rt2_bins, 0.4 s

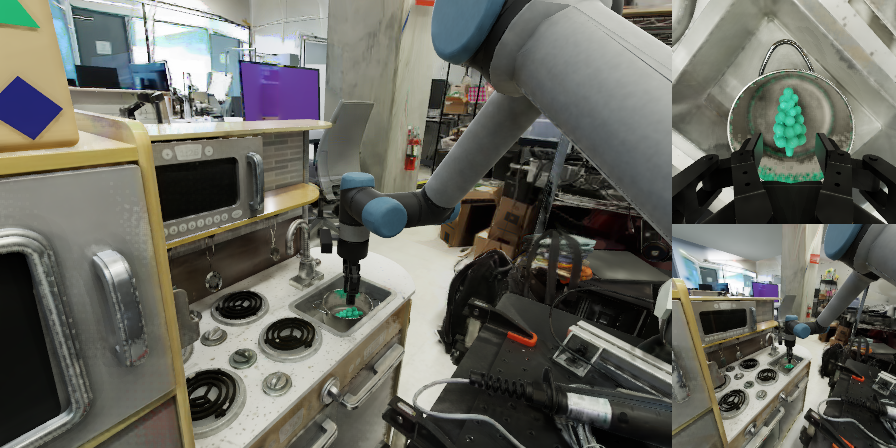R 676 -197 25, 0 0 -100, 72 -70 -1, 47. Camera 237 397 488, 60 -72 -35, -76 -65 5

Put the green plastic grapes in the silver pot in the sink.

0 128 128 145 128 128 128 113
